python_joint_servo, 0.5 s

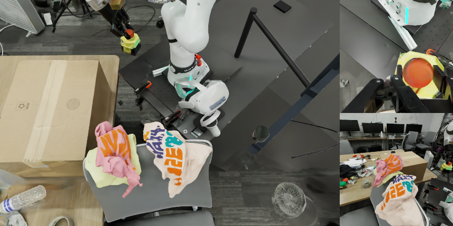R joints -12 -29 -43 -149 -17 94 9, 128 -217 255, -32 41 -86, 76 65 3, 42. Camera 524 535 1093, -29 -35 -89, -76 65 0
arm.servo_j([-0.213, -0.513, -0.758, -2.596, -0.298, 1.635, 0.161])
arm.gripper.move(0.042)

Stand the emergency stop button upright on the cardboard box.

arm.servo_j([-0.020, -0.323, -0.688, -2.267, -0.164, 1.446, 0.123])
arm.gripper.move(0.002)
